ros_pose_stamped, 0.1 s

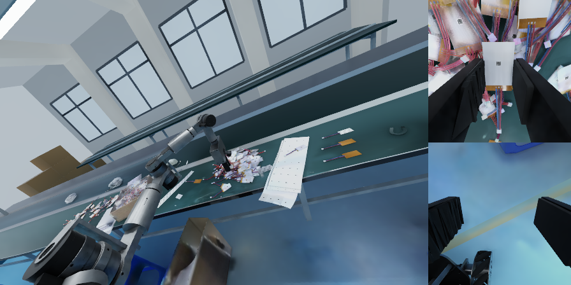R 494 -391 -381, 27 2 -96, 2 -100 -2, 72. L 816 484 45, -1 -1 -100, -87 -48 1, 27. Base. Head 41 34. Camera 359 15 517, 63 65 -42, 49 -76 -43
right_pose: {position: {x: 0.4941, y: -0.3915, z: -0.3814}, orientation: {x: -0.990, y: -0.011, z: -0.137, w: 0.010}}
right_gripper: {position: 0.0720}
left_pose: {position: {x: 0.8164, y: 0.4841, z: 0.0450}, orientation: {x: 0.862, y: -0.508, z: -0.003, w: 0.006}}
left_gripper: {position: 0.0271}
base: {forward: 0.0000, left: 0.0000, turn_left: 0.000}
head: {pan: 0.721, tilt: 0.601}

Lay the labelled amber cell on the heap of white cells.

right_pose: {position: {x: 0.4940, y: -0.3916, z: -0.3815}, orientation: {x: -0.990, y: -0.011, z: -0.137, w: 0.010}}
left_pose: {position: {x: 0.8337, y: 0.4704, z: 0.0478}, orientation: {x: 0.871, y: -0.491, z: -0.001, w: 0.002}}
left_gripper: {position: 0.0247}
base: {forward: 0.0000, left: 0.0000, turn_left: -0.002}
head: {pan: 0.720, tilt: 0.600}
